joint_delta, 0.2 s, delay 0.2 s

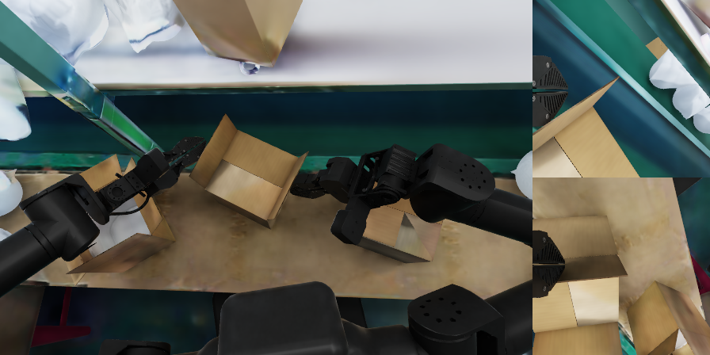R joints -36 -77 32 -146 -7 9 65, 327 -80 258, 18 57 -80, 55 61 57, 1. L joints 25 119 13 -130 72 4 1, 475 131 254, 59 -58 -56, -81 -44 -39, 3. Camera 150 -30 1043, 26 2 -96, -16 -99 -6

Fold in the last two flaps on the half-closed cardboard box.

R518544519524556474436501 L553492542530515439392501
